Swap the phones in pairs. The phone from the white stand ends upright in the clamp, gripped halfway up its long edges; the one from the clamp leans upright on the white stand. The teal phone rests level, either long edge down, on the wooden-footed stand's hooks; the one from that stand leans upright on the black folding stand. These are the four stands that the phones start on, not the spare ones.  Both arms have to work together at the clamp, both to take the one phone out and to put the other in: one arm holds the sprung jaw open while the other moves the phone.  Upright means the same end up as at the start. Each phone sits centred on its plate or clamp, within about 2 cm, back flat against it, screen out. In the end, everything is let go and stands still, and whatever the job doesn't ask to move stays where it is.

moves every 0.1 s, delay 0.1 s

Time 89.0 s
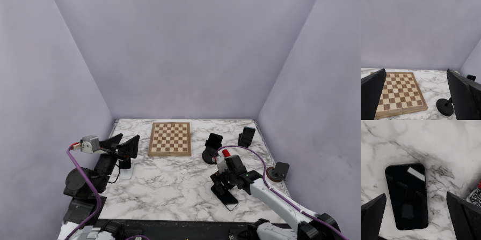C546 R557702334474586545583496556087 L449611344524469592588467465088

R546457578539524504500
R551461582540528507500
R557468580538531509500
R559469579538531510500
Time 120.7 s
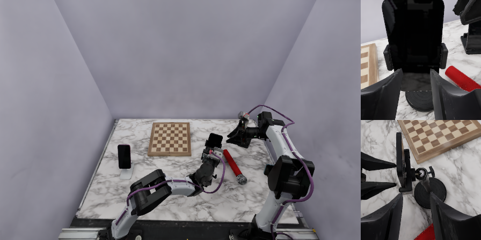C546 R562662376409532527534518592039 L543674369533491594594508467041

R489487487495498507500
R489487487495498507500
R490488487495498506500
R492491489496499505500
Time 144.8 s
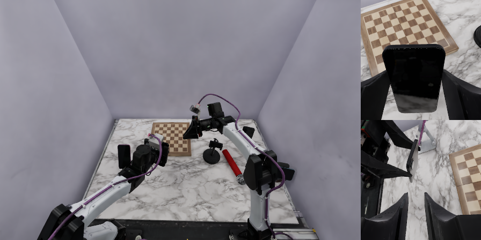C546 R496657373403522491502545589027 L466668367534529589593501464071

R408535513502511514511 L419467485500491497490
R408532511502515518505 L420463486503490498490
R412532507500520524500 L423459486506488499490
R414529505499524530500 L425457487508488500490
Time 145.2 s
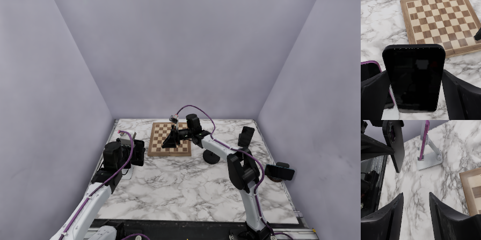C546 R468673370401512493500549587037 L435661365517532593598498483071

R422524503496526535500 L438461487508490501490
R427519501495528539500 L449464488509492502490
R441513503493526535500 L472471492508496502490
R454502508494523530500 L489476496507500502490
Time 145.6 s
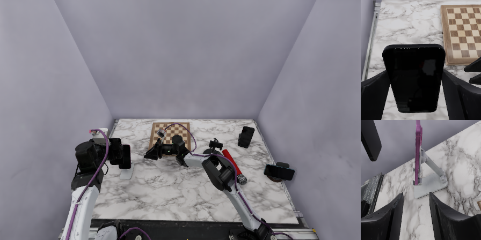C546 R443693364401493508502557582037 L413655361500530595600498501071

R468479518498519523500 L501479500507503502490
R476463525501516518500 L503479501507503502490
R489459528504513514500 L504480501507503502490
R496467527504511511500 L503480501507502502490
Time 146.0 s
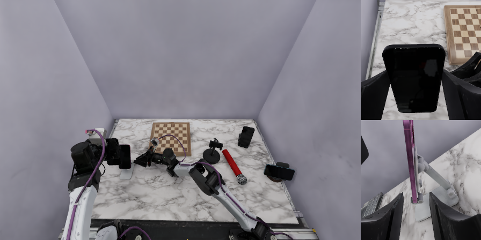C546 R433691365404479516501560580037 L413655361501530595600498499071

R501483522502510507500 L503480501507502502490
R503494519500509505500 L503480501507502502490
R504499517499509503500 L502481501507502502490
R504498516500508503500 L502483501506501502490
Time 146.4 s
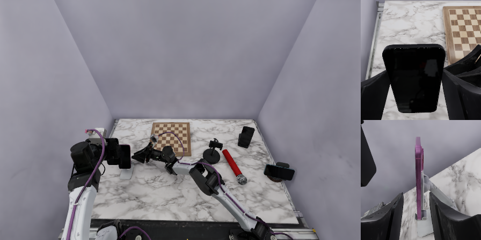C546 R432687367404476517500558582037 L414653361502529596600498498071

R504497516500508503500 L501487501505501502490
R504497516500508504500 L499491502504500502490
R503497513500507503500 L499496502
R503496510500506503500
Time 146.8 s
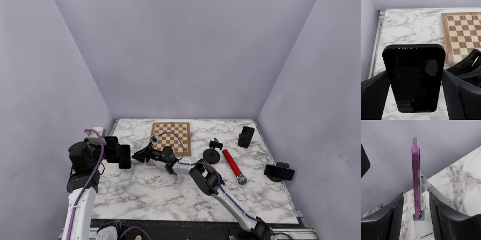C546 R432688368405476520503559581037 L414650361503525597600500497071

R502494507501504503500
R502492504501502503500 L500503500
R501494501 L500504500
R500496500 L500504500
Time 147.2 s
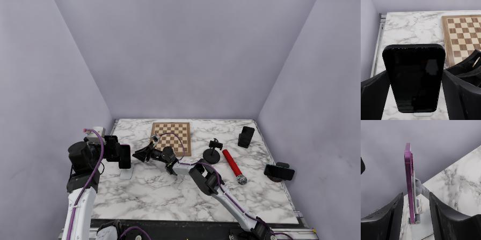C546 R432687370406474524505559581037 L414649361503524597600500497071

R500498499 L499504500
L499504499
R500501498 L499504499
R500502498 L500504500
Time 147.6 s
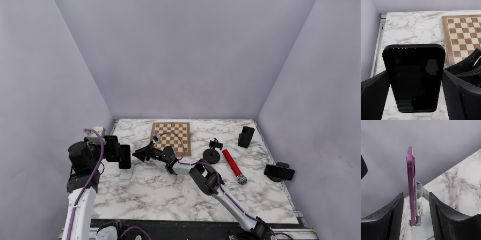C546 R433686370407473524504558581037 L414649361502524597600500498071

R500502498 L500504500
R500502498 L499504499
R500502498 L498504499
R500502499 L499504499
R500502499 L500504500
L500503500
R499500499 L500503500
R499498498 L500503500
R499496497500501499500 L500503500
R498494496 L500502500
R495493497499501498500
R492491498
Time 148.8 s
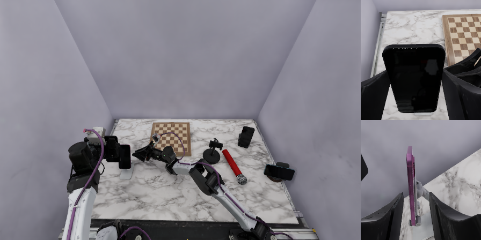C546 R433686370407473524504558581037 L414650361502524597600500498071

R487493499
R481494500499501498500
R477491500
R475499500
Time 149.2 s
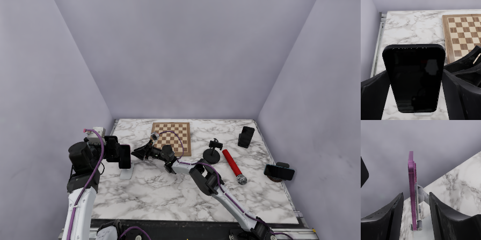C546 R430682371407472524503558582037 L414650361502524597600500498071

R479507499498501497500
R483509499497501497500
R489509499498502497500
R492506499498502497500
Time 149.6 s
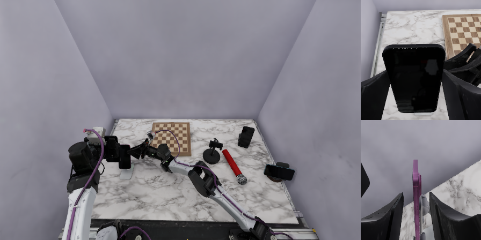C546 R426682372407472523503558581037 L414650361502524597600500498071

R494503499499502498500
R494502498
R494501498
R494501498
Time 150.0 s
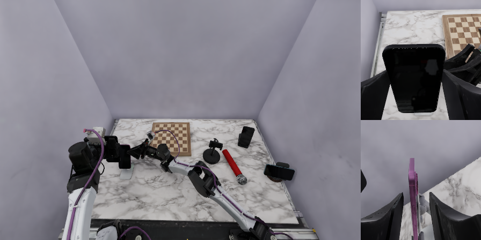C546 R425683372407473524504559581037 L414650361502524597600500498071

R495501498
R496502498
R498504500
R500503501
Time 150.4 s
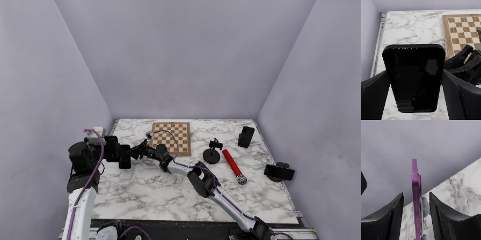C546 R424683371407474525505559581037 L414650361502524597600500498071

R501501501
hold
hold
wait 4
R501499500500500500463
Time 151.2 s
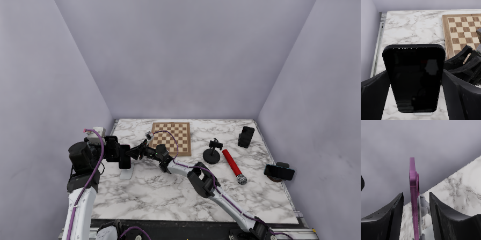C546 R424683371407475525506559581037 L413650361502524597600500498071

R501499500500500500463
R501499500500500500478
R501501501499500499490
R501501501499500499490
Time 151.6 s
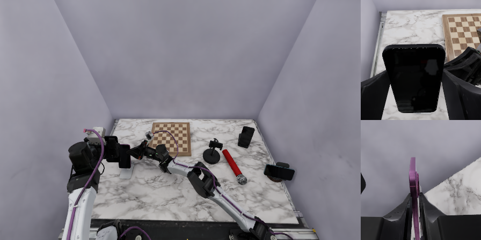C546 R424683371407474525505559581011 L414650361502524597600500498071

R501501500499499500490
R501498499
R502494499498497501490
R504488503498497501490
R505481506498497502490
R506471509499497502490
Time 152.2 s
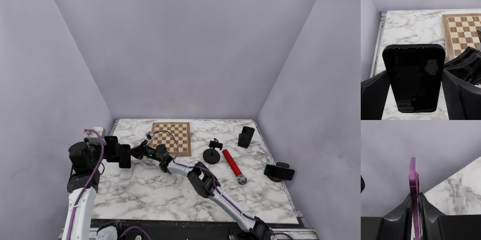C546 R424683372407474525505560580011 L414650361502524597600500498071

R508460513500498503490
R512454514501498503490
R516449513501499503490
R526438509502497505490
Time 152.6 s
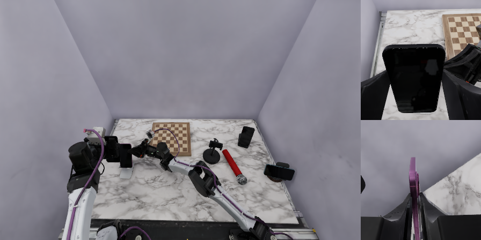C546 R426683374405478523505562578011 L414650361502524597600500498071

R536427504504496507490
R546423499502492507490
R553422497500489506490
R562423494496487504490 L502506508499500500490
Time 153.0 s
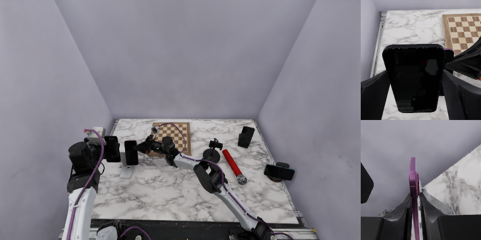C546 R437676376404484521505566575011 L414650361502524597600500498071

R568427491492485501490 L503512517498500501490
R574428487491486501490 L504529529494500501490
R578430486490487500490 L506539537492500501490
R580435484491490501490 L506546535493499501490
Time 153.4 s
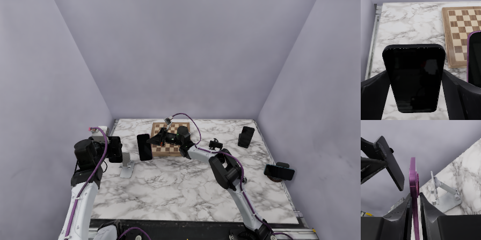C546 R460662377402488515501574567011 L415660367504534594600498496071

R581440484491491502490 L505549530494499502490
R579445484493493503490 L501537518499498502490
R576450484495494504490 L499529510
R572456486496496504490 L498519503503498501490
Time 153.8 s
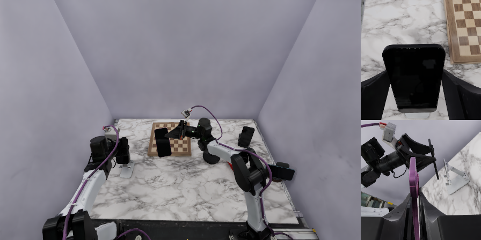C546 R486650375401490513499581559011 L417675374504543590600498497071

R568459487498498505490 L499513502503499501490
R549467490499499504490 L498507501503499501490
R532473491500499504490 L497504500
R513479492501498503490 L497503499
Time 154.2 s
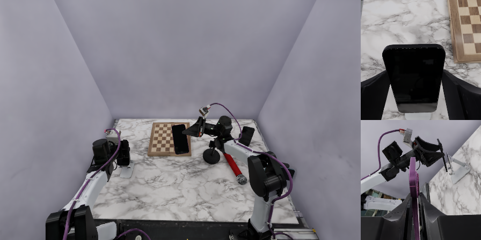C546 R505644375402488517499584555011 L417678374503542591600499497071

R503484490501497502490 L497502499
R501484492502498502490 L499503499
R501484494502499502490 L500503499
R501484494502499502490 L500503499
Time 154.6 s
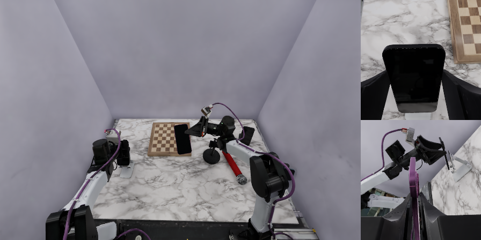C546 R505644374402488515498584554011 L417678374503541591600499497071

R501483494503499502490 L500503499
R501484495503499502490 L499502499
R501487496503500502490
R500492498 L499498501
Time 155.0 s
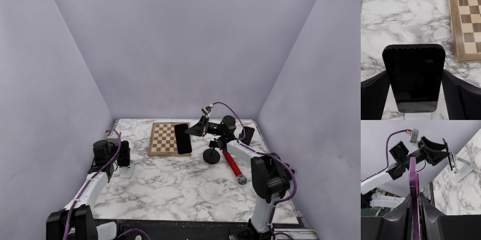C546 R506641373402487514497584554011 L417679374503541591600499497071

R499497500 L499498501
hold
R499501502
R499501502
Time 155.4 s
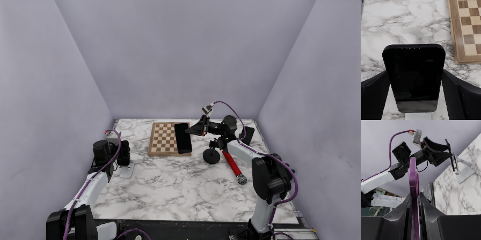C546 R506640372402486514496583556011 L417678374503540592600499497071

R499501502
R499501502
R499501502
R499501502
R499501502
R499501502
R499501502
R499501502 L501501501501501500490
R499501502 L503501502502502500490
R499501502 L504504504503504500490
L505506506504505501490
L505509506503505500490
